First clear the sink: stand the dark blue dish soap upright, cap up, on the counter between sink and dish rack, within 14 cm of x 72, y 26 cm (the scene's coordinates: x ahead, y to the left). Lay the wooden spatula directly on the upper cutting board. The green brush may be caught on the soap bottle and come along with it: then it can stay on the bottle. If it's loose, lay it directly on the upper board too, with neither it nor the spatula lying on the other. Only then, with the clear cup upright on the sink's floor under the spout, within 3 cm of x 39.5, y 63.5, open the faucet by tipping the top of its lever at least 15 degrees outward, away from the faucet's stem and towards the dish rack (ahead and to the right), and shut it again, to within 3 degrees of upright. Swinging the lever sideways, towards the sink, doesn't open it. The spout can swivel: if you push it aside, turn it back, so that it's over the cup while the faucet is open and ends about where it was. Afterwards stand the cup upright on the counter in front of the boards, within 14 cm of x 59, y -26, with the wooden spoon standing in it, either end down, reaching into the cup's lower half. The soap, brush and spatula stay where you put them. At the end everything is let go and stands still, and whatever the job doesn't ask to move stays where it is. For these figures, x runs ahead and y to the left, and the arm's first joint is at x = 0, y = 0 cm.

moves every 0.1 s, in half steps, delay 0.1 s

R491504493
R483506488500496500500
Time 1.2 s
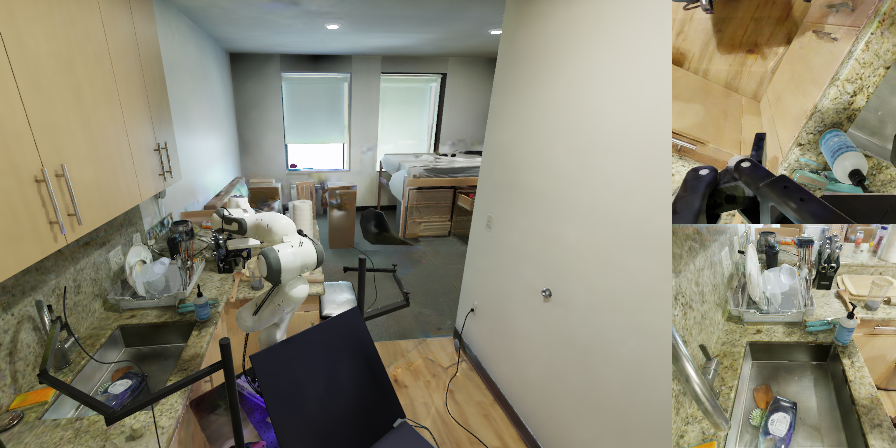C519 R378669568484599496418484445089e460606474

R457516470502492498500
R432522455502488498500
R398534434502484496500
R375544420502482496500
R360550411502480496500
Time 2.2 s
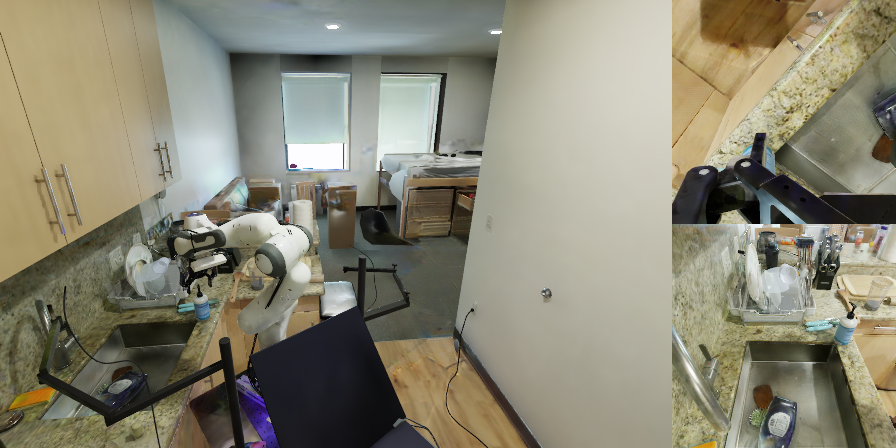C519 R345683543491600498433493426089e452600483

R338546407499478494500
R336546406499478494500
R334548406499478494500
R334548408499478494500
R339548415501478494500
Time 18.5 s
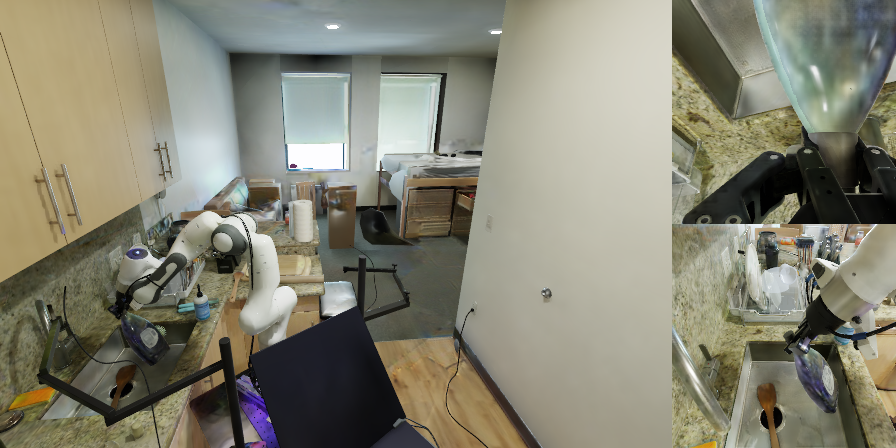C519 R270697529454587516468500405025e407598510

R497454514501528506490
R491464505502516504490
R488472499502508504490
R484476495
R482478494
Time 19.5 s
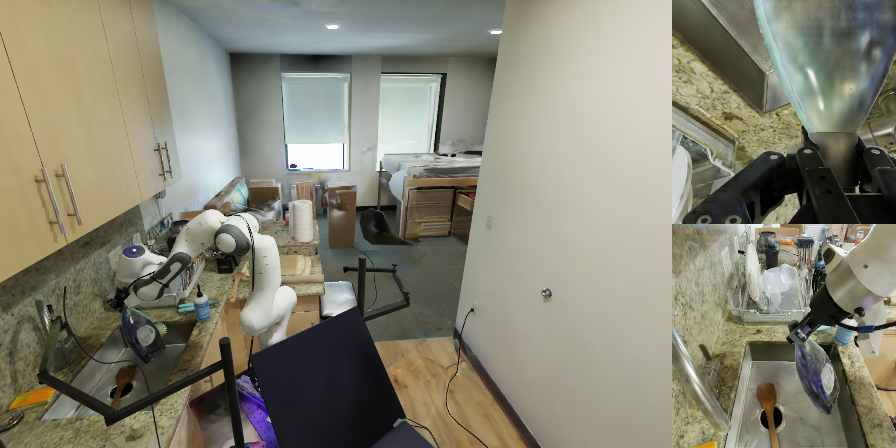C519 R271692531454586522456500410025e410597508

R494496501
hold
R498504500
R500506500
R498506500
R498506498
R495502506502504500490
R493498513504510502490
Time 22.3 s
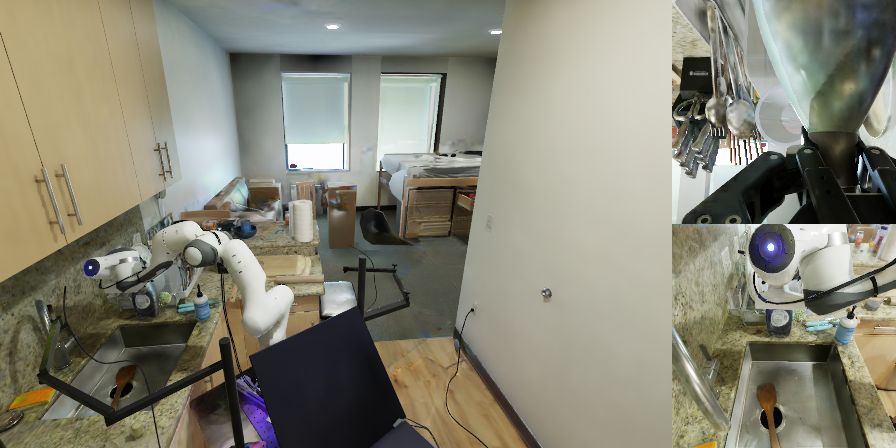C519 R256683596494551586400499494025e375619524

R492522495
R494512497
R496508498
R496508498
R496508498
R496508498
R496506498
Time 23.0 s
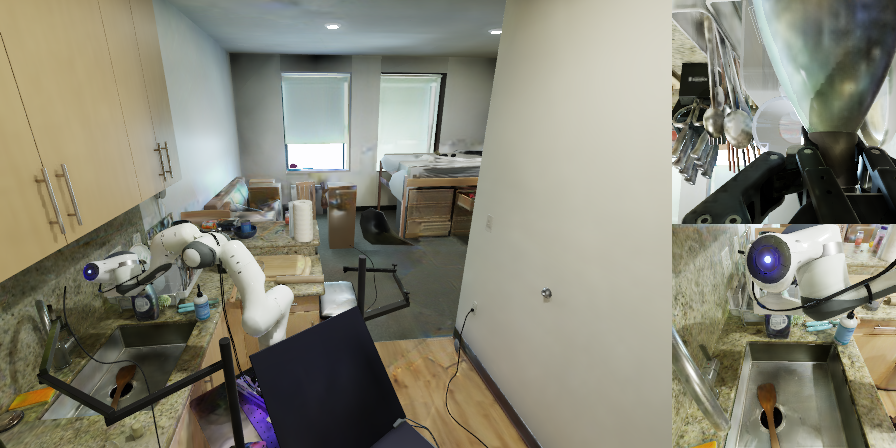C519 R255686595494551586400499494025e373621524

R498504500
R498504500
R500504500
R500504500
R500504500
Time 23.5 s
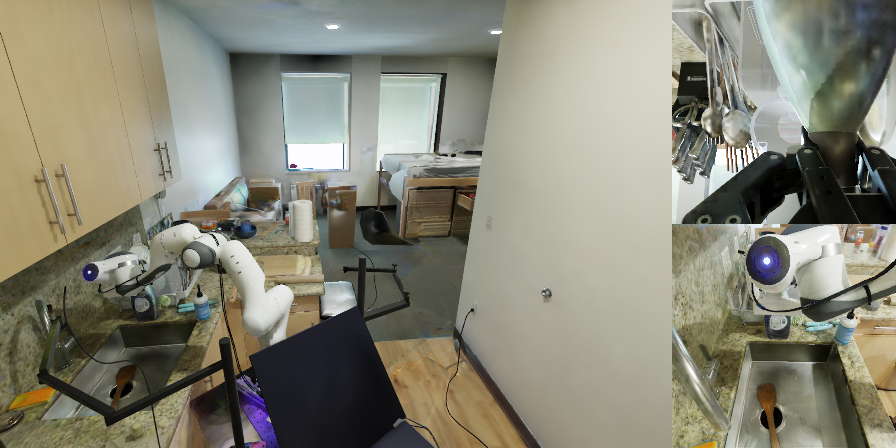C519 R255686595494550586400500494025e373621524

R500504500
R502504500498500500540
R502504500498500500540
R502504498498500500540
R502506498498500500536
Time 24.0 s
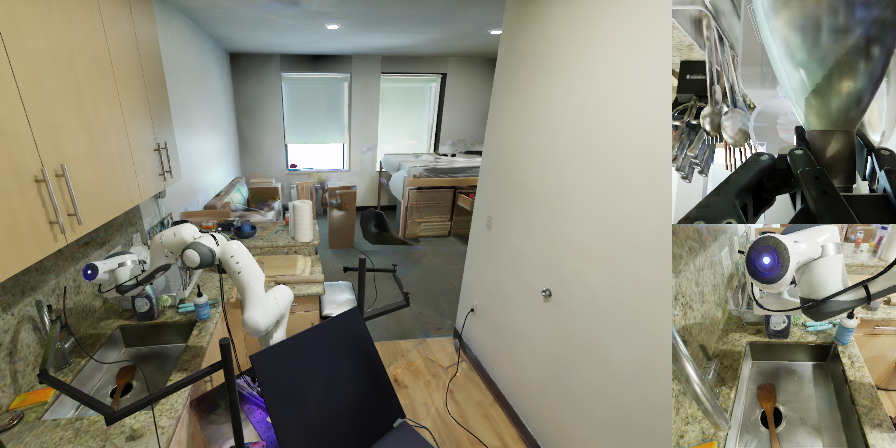C519 R254686596494550586400501493040e373621524

R502508496498500500527
R502508496498500500517
R502508496498500502508
R502506496
R502506496
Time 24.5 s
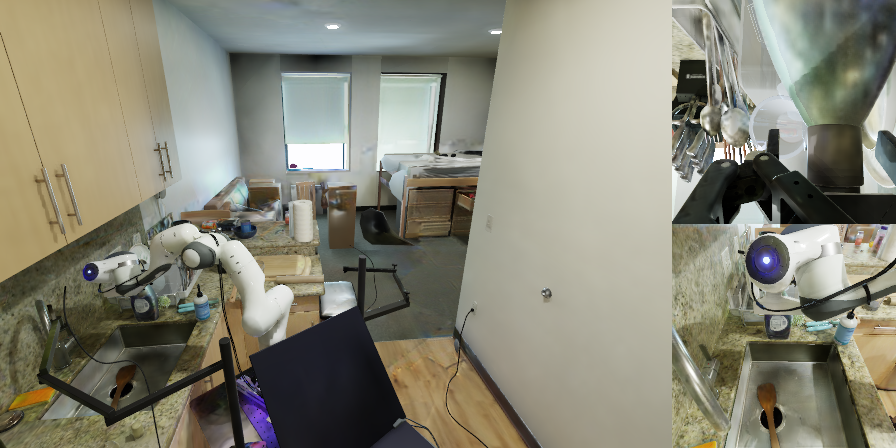C519 R254686596494550586400501493072e373621524

R502506496
R502506496
R502504498
R502504498
hold
R501494488
R502486478
R505470448
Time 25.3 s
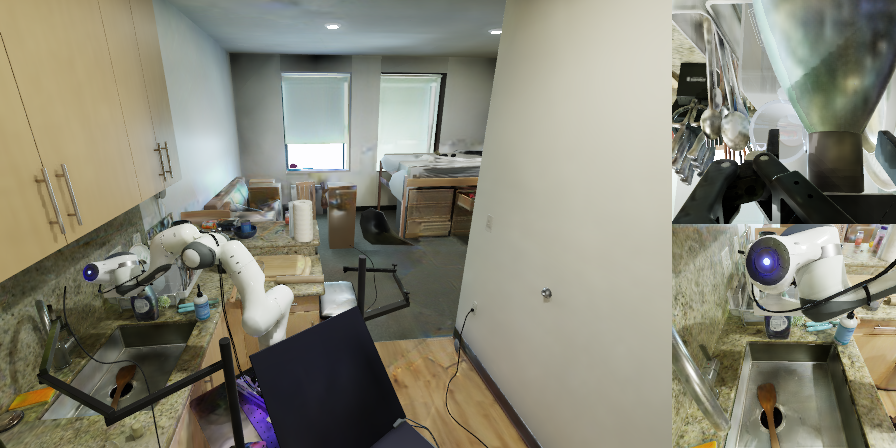C519 R255687595494551586400501493072e373621524

R507454420
R521464385486496497500
R535480361473494491500
R548516354457488486500
R555540359448482481500
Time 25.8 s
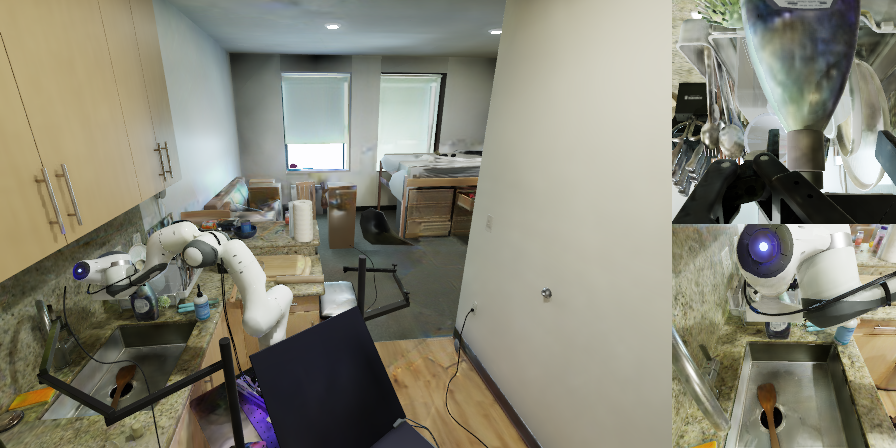C519 R253685577491560580401498490072e376617520

R558562369442478480500
R554574376437474482500
R549584380435472484500
R546590378435472486500
R535608381441474486500
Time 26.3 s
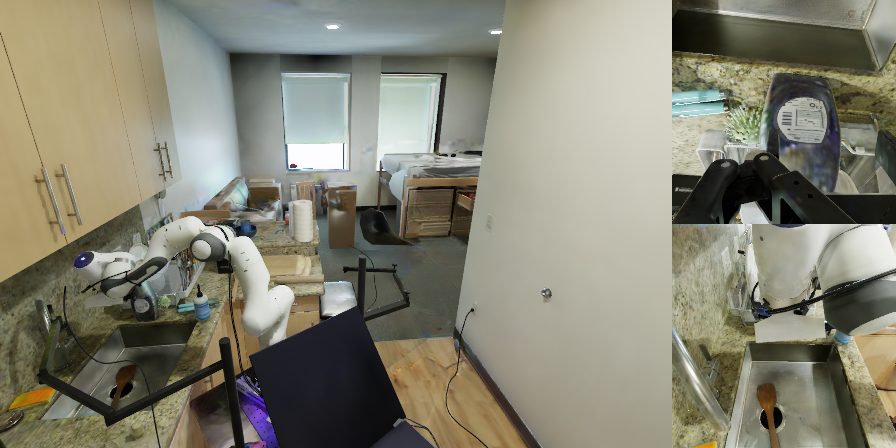C519 R261699550491587548402501479072e382611519

R527622384447478489500
R512642397459482492500
R497658407464486495500
R484668416470490495500
R477674420472492495500
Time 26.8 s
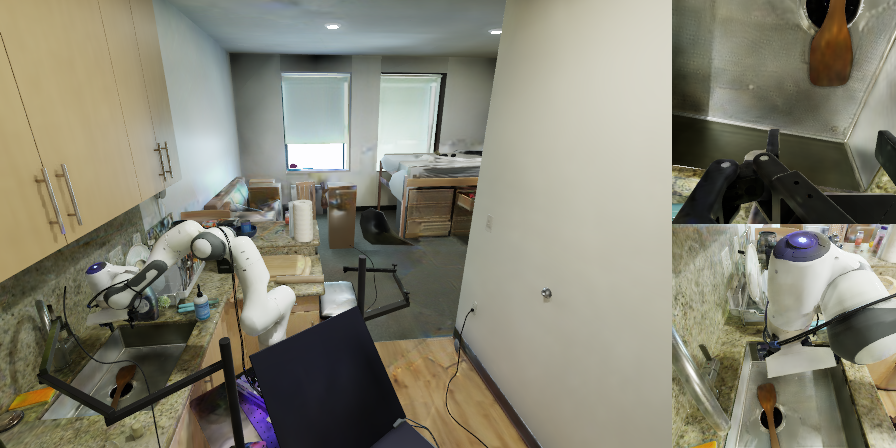C519 R265726529493598518405498469072e379615523

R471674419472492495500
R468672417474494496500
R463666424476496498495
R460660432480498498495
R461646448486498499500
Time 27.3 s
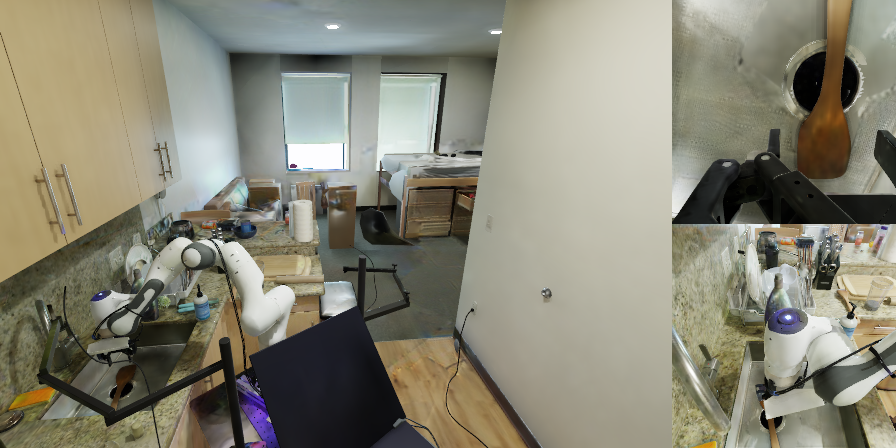C519 R264755515495600503406496467068e368628527

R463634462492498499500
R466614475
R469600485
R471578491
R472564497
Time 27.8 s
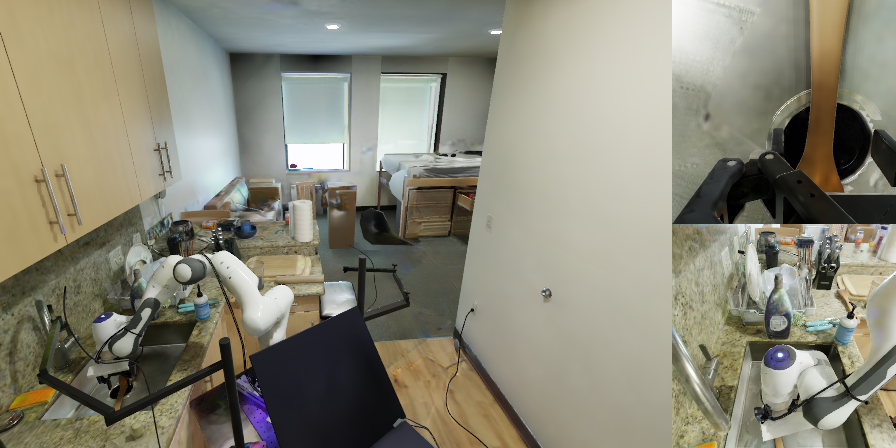C519 R263778508497600497406496467066e359643527

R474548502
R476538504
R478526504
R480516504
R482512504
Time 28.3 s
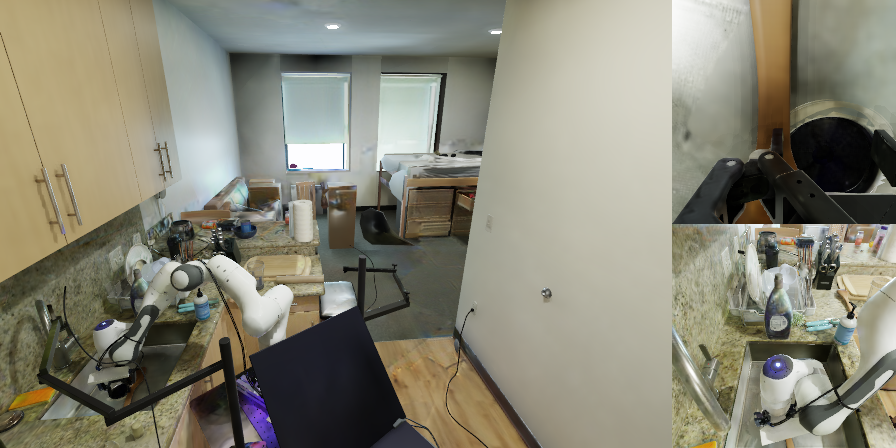C519 R262784507496600497406495467067e357649526

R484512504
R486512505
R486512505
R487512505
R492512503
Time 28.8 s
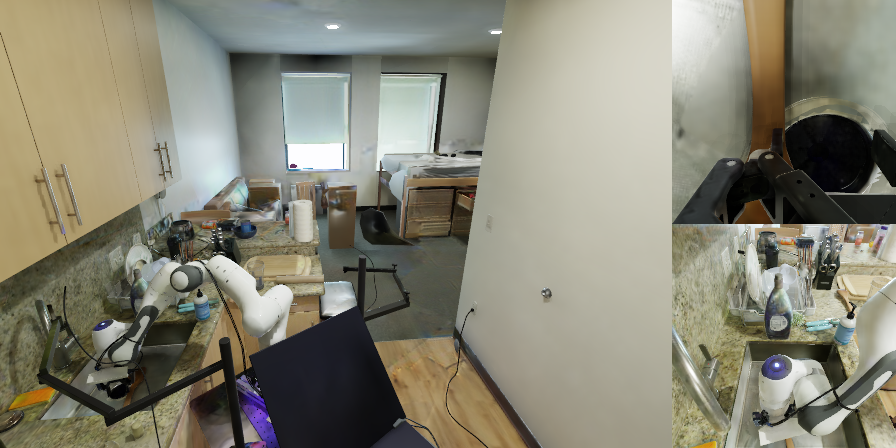C519 R260785508496600497406495467067e356649526

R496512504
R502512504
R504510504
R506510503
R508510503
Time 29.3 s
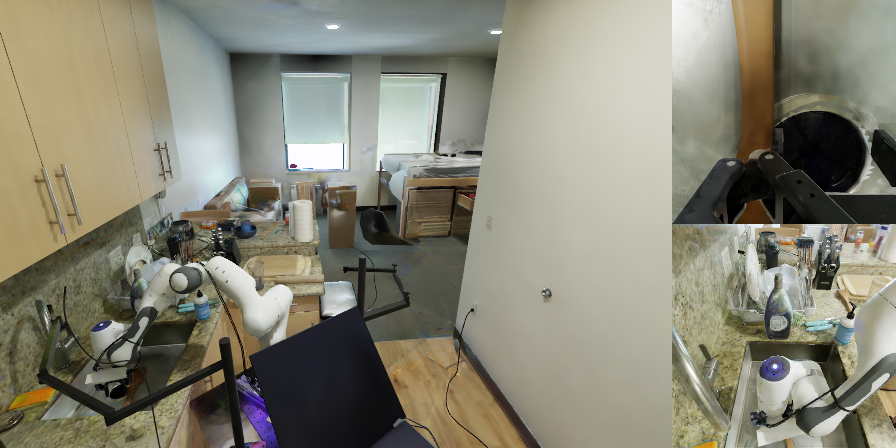C519 R258785508495600498406494466067e356650525

R508500503
R508488503
R514462501
R518436500
R549436493
R582440484500496498500
R605466478498496496500
R612488478
R591510490
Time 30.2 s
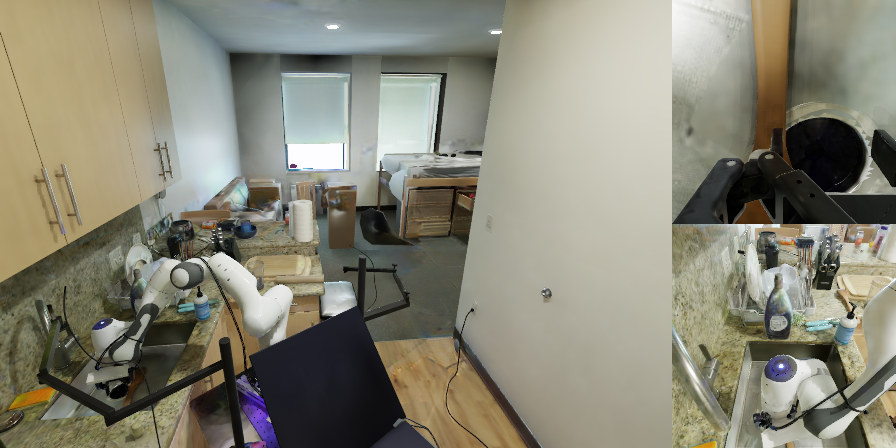C519 R263781505494600498407494464067e358645524

R566522500
R544520506
R528514505
R520504502
R516498499
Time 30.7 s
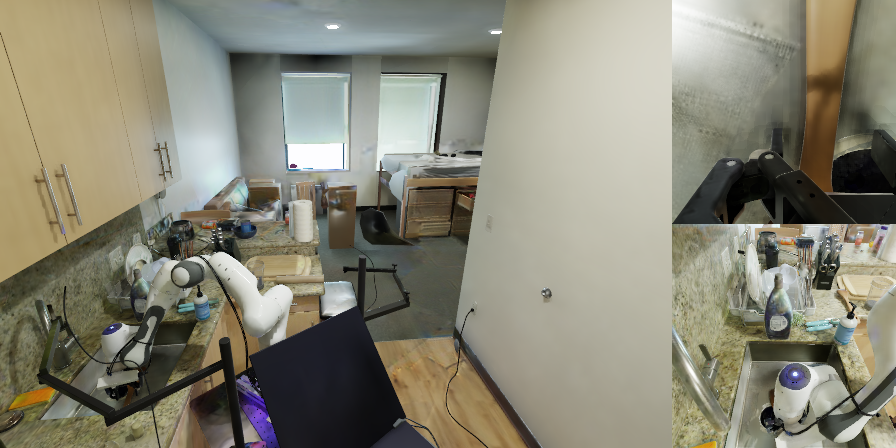C519 R271786505495600498407495464067e358643525

R500500500
hold
hold
hold
hold
hold
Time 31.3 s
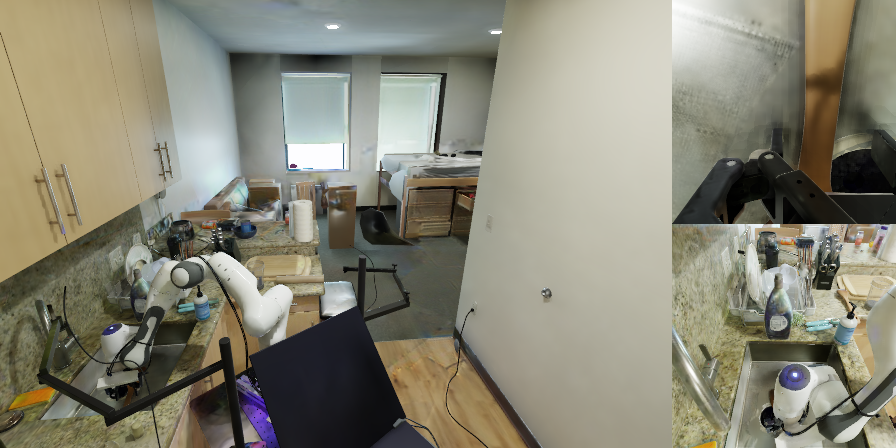C519 R271787505495600498407495464067e358644525

R506498501
R510496501
R514496501
R518494502
R518494502
R518494502
R520494502500500500460
R520494502500500500460
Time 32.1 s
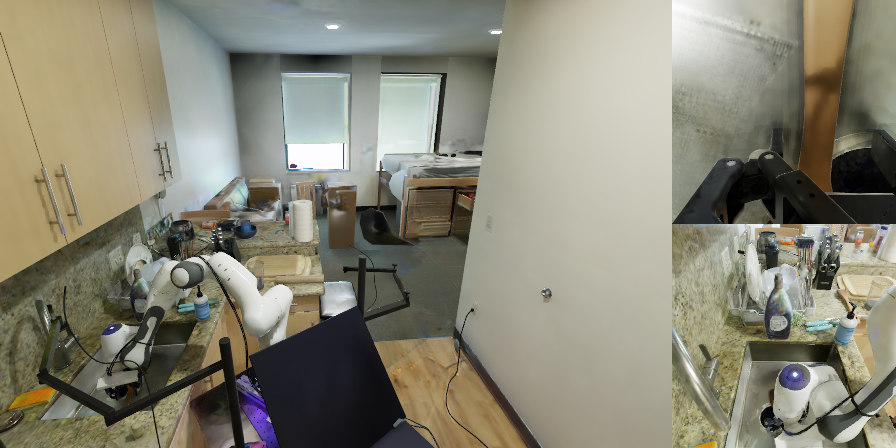C519 R271786505495600498407495464065e358644525

R520494502498500500460e508484505
R500500500500500500500
R500500500500500500510
R504494500500500500520
R504494498500500500525
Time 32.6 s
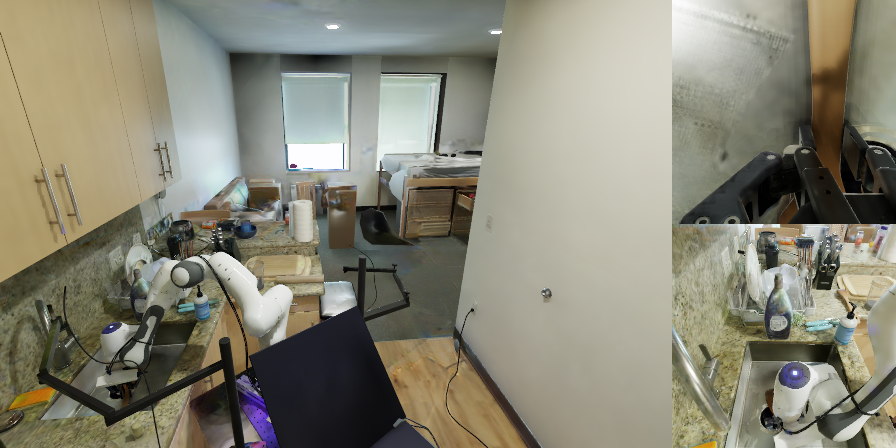C519 R270785505494600498407494464033e358643525

R504494498500500500515
R504492498500500500505
R504490500
R502490500
R502490500
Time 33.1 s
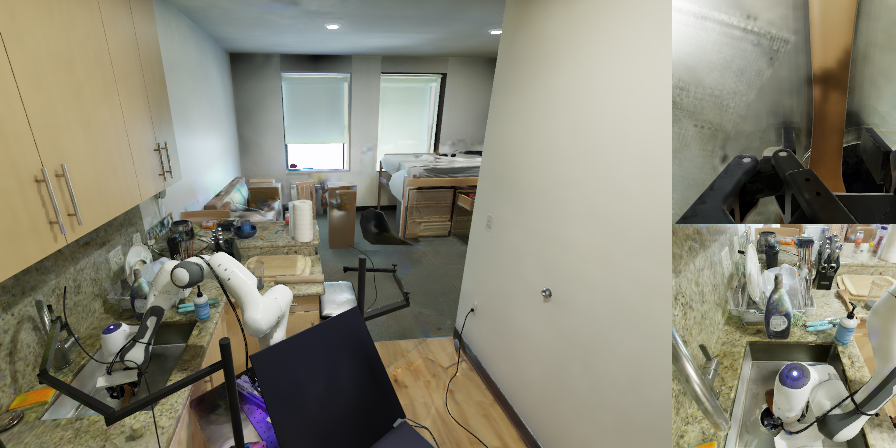C519 R270786505494600498407494464052e358643525

R502490500
R504488500500500500485
R504488500500500500485
R504488500500500500483
R506492499500500498493
R506492499500500498495
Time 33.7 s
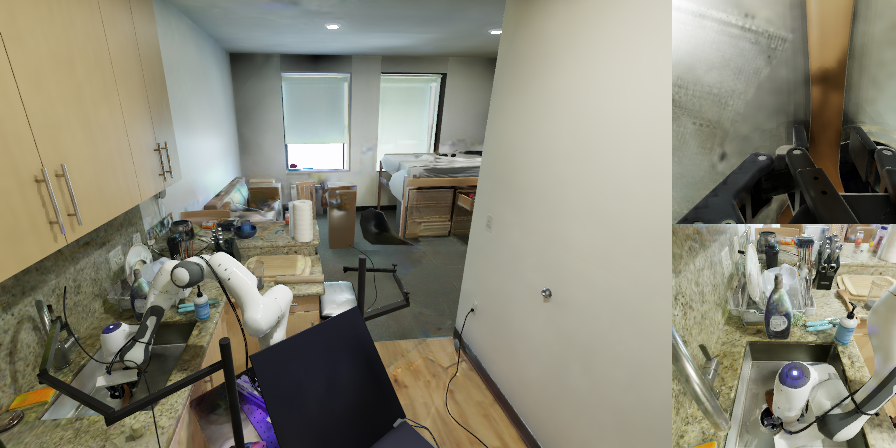C519 R269785505494600498407494464032e358643524

R506492499
R506492499
R508494499
R510496499
R510498499
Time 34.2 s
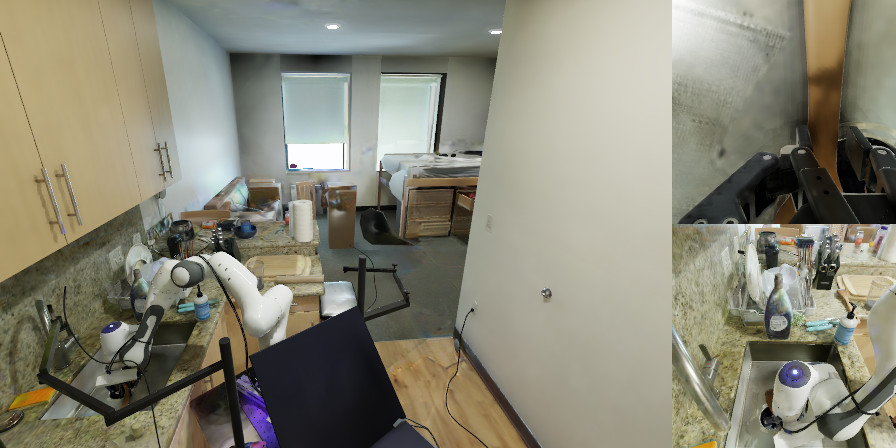C519 R269784506494600499407494464032e359643524

R508498499
R504498498
R502500500500500498491
R502500500500500500491
R500500500498500500494
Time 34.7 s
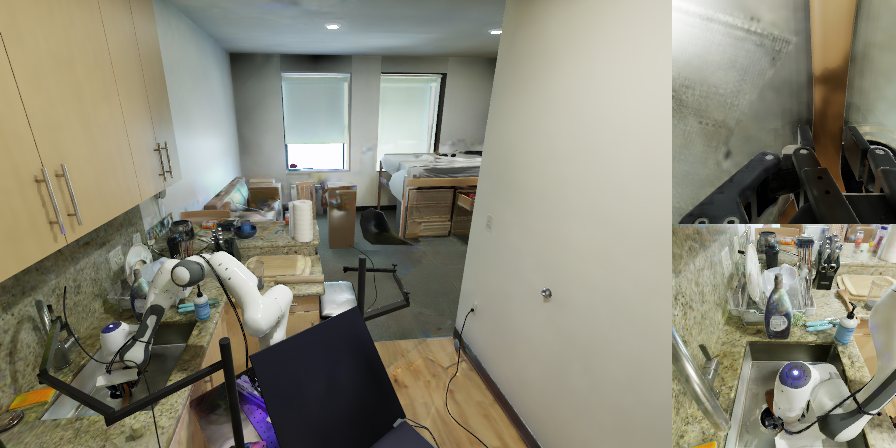C519 R270784505495600499407495464026e359642524

hold
hold
hold
hold
hold
hold
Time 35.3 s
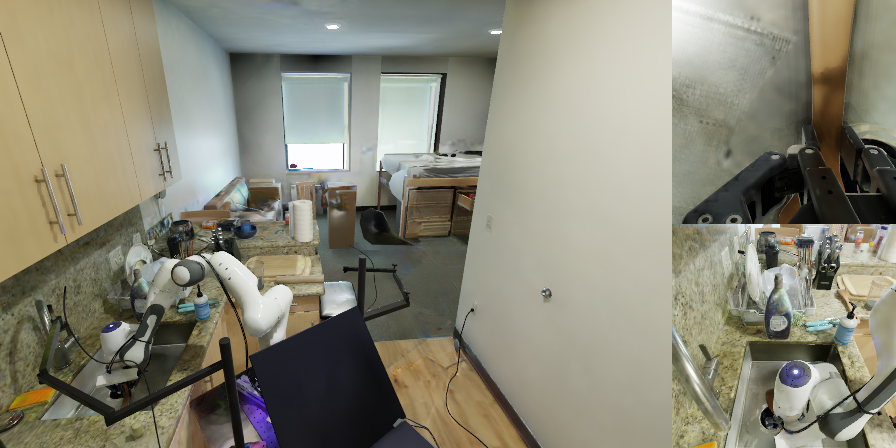C519 R270784505495600498407494464024e359642525

hold
R500502500500500500477
R500502500500500500477
R500502500500500500479
R498502500500500500480
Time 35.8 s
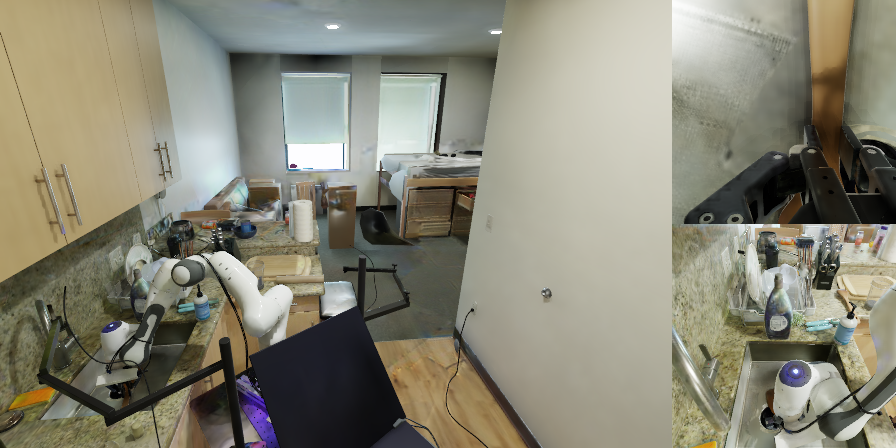C519 R270784505495600498407494465021e360641525

R498502500500500500480
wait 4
R500488500
R500476500
R504436502
R507398507502502500490
R516350518502510500490
R528316527502520500490
R539300536502530498490
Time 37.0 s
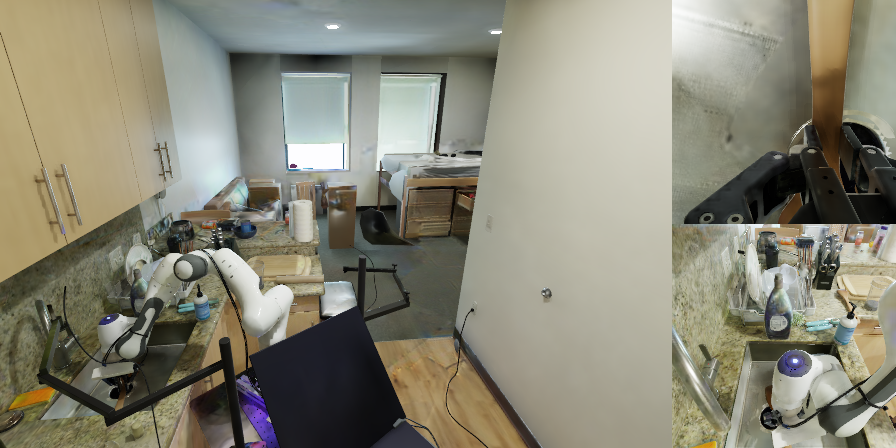C519 R269769506494600497405493470021e365633525

R546298542504536498490
R547326538504536498490
R545352534506536501490
R538396524504528500490e567432468
R531430517504522500490
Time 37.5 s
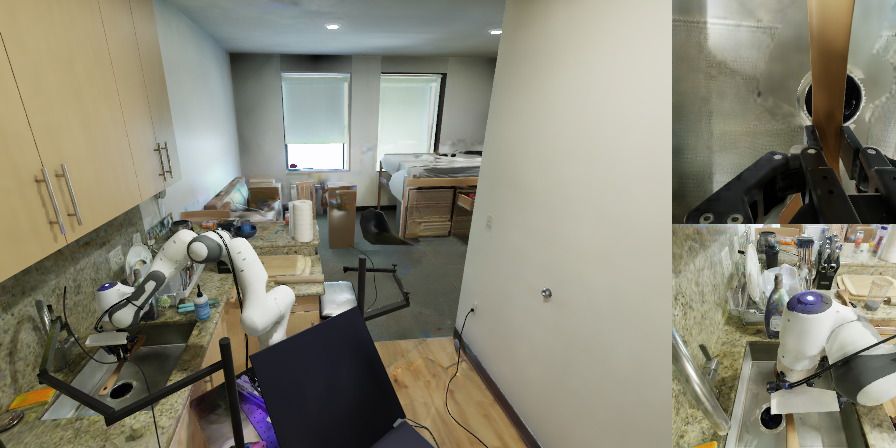C519 R273740511494600498401494486021e378616523

R521462512502514500490
R513482511504510500490
R507492511504508500490
R505494511504508500490
R503492510504508500490
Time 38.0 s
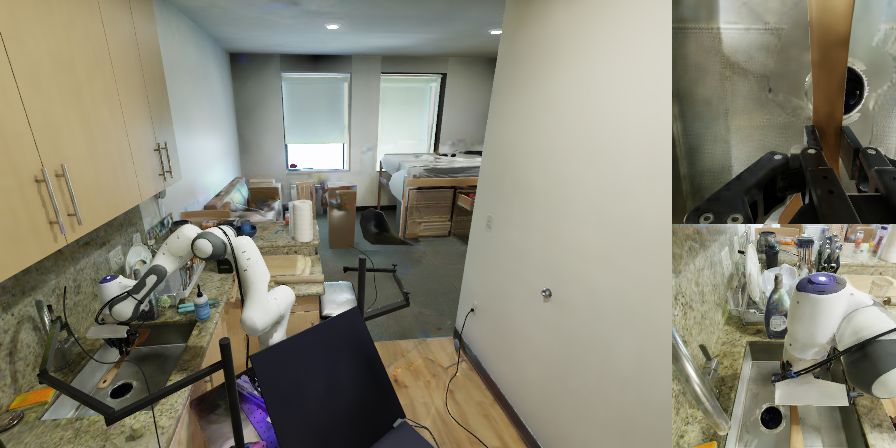C519 R276734512495600498401495491021e383611520

R501490510504506500490
R499490508
R500492504
R500494502
hold
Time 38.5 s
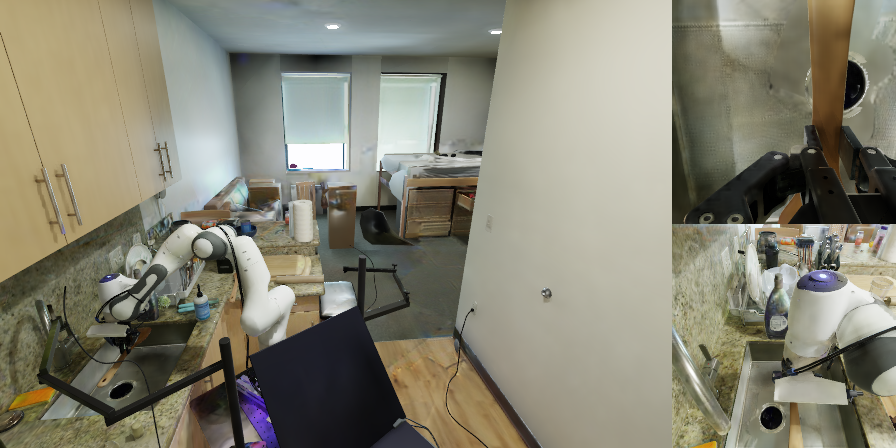C519 R276733513495600499400495494021e383611520

hold
hold
R500504502
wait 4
R501492506500502502490
R505480511500504502490
R518450526500510502490
R529422537500518502490
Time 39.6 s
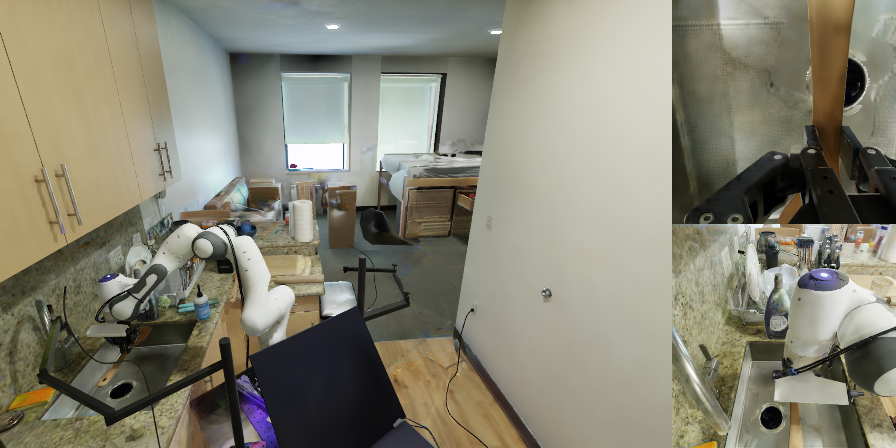C519 R276732514494600501400494494021e385610519

R547382555500526502490
R561354562498532502490
R572340571498534502490
R578336574498536502490
R587350584498538502490
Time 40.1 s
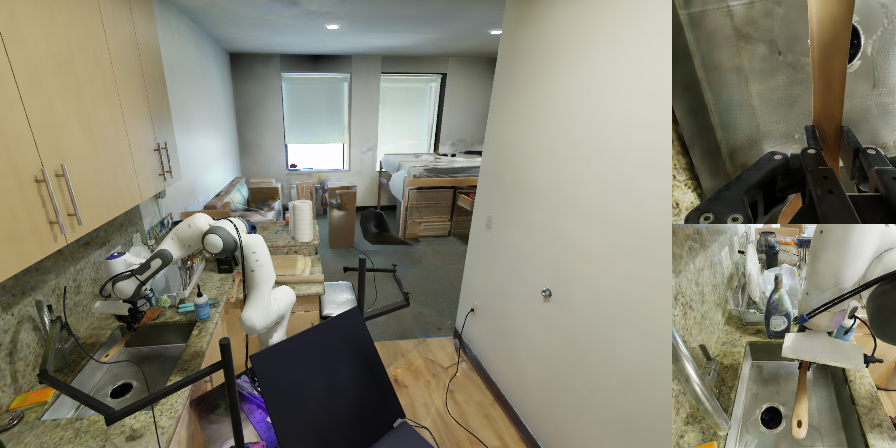C519 R282710525494600503401494510021e397602515

R592364593498538502490
R598394610496538502490
R603416620496538504490
R607448628496536504490
R608468635494532503490
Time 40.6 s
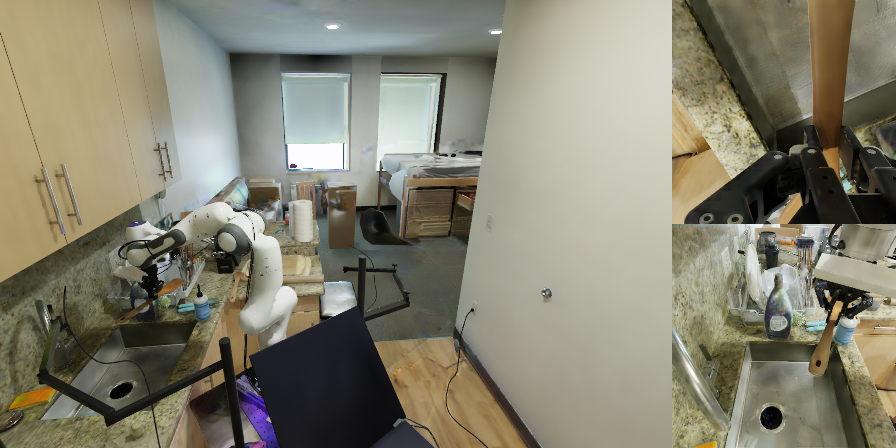C519 R301685550494600507407492537021e415595508

R606490634494528503490
R604502636494526503490
R602508638494524503490
R600510638495524506490
R597510642495522506490
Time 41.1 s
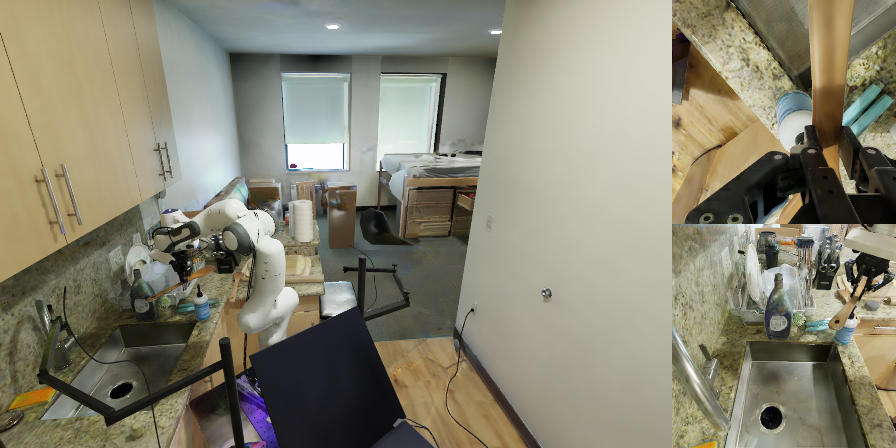C519 R320684575496600508416493554021e422594507

R595508643497522506490
R591508647499522508490
R588510651501522506490
R584512656501522506490
R581514662501522506490
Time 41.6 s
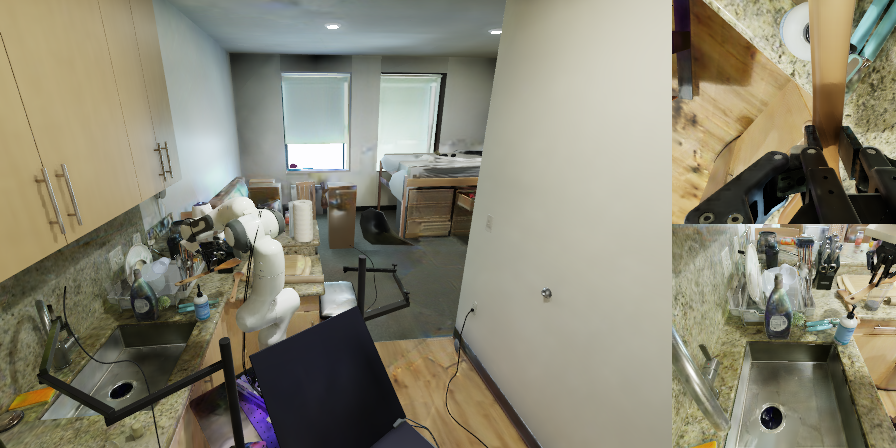C519 R342684601497600507428492569021e424594511

R578514672502522504490
R578514678502522504490
R577514682504522502490
R577514684504522502490
R577516686504520502490
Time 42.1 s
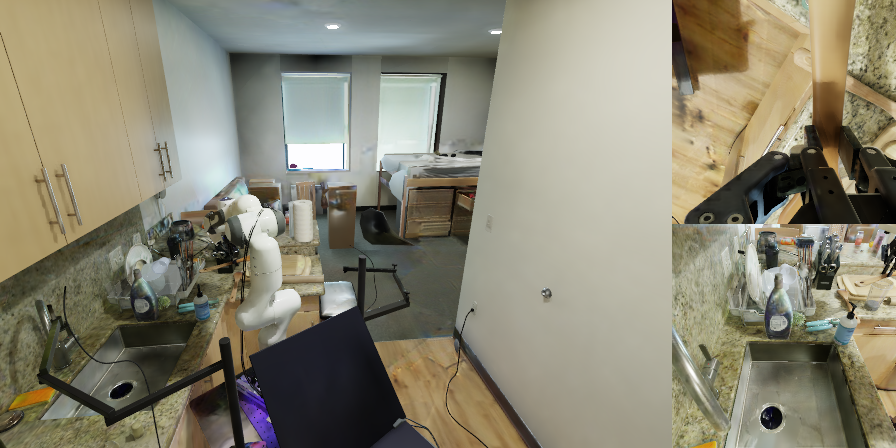C519 R362686628497600508443491582021e422596521

R577516688502520502490
R575524690502522504490
R573530692500524504490
R567540691499524506490
R563548691497524506490
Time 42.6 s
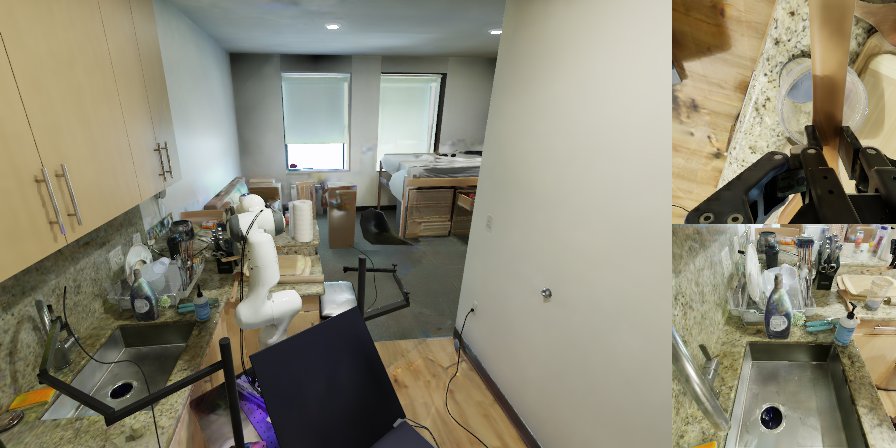C519 R382688661499599512461488591021e418603540

R556558692497526506490
R552564694497528506490
R546578693497530506490
R543590691497530506490
R531624666499526506490
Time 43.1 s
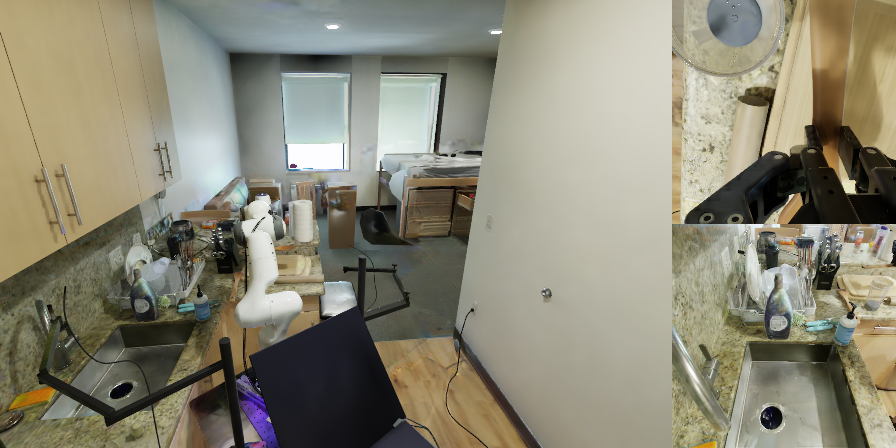C519 R395696687501599512477489597021e415618560

R521650647501520506490
R502658607503512506490
R492664566501508508490
R486644541501504508490
R487620533503502510490
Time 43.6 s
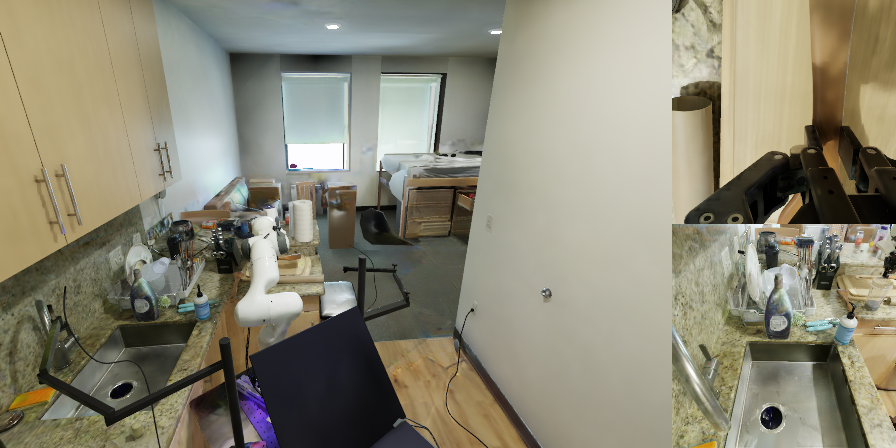C519 R400722704503599510487491599021e415643578

R487584527505502511490
R488558525505502511490
R488536523505502511490
R488524519505502511490
R488518519505502511490
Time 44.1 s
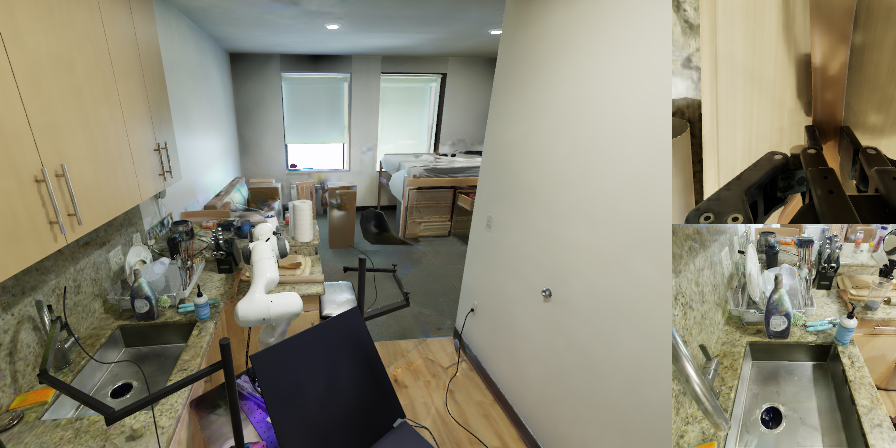C519 R400734705504599510487491599021e414649581

R488518517503502510490
R488518517503502510490
R489518515503502510490
R493516515503500510490
R497514514501500506490
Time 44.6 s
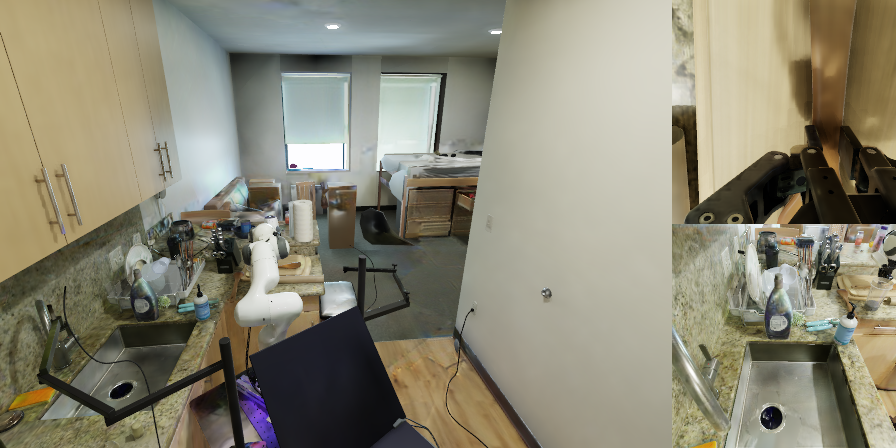C519 R399735706502599511488489599021e414650581

R499508510
R499502506
hold
R498496498
R498498496
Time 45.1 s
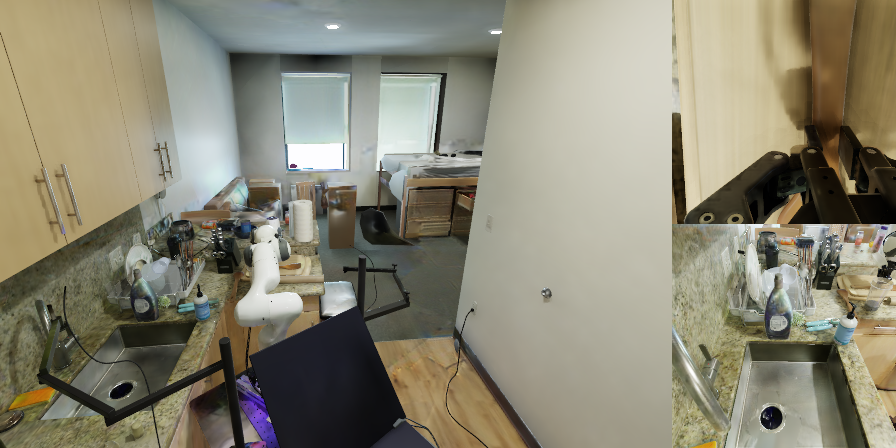C519 R399737708499599512489488599021e415652582

R501498494
R501500494
R501500492
R501500492
R501500492
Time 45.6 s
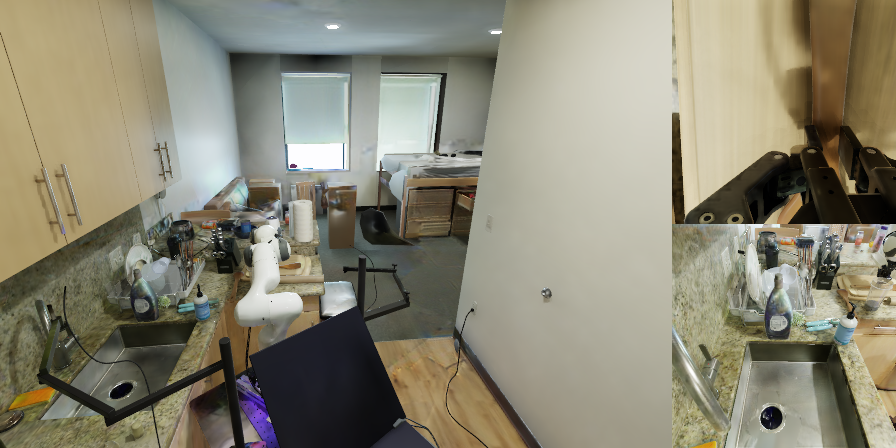C519 R399737708499599512488488599021e415653582

R501500494
R501500494
R500498496
hold
hold
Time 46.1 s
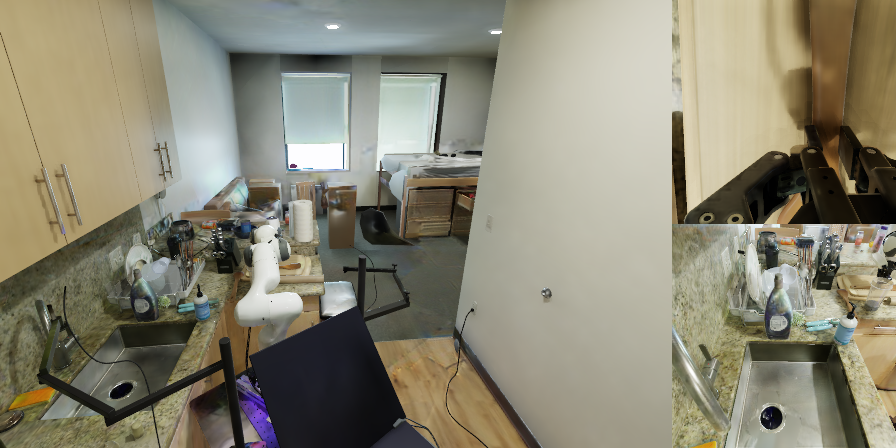C519 R399737708499599512488488599021e415653582

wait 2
R502498498500500500533
R502498498500500500533
R502498498500500500532
R502498498500500500523
R502498498500500500513
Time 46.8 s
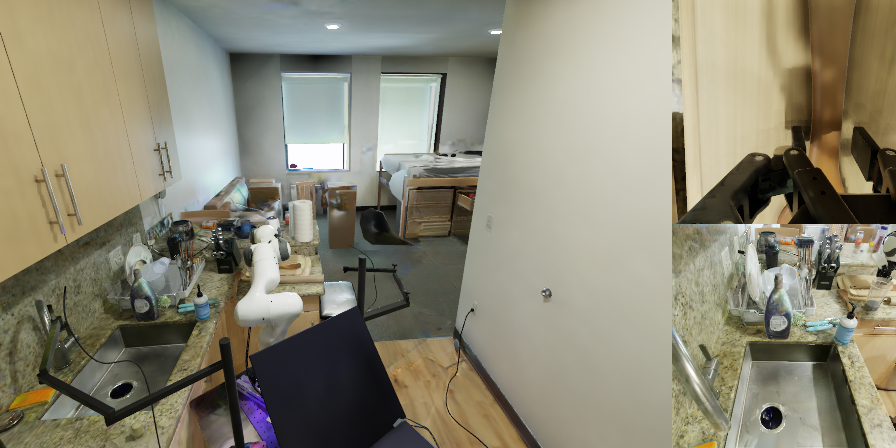C519 R399737708499599512488488599045e415652582

hold
hold
hold
R502502496
hold
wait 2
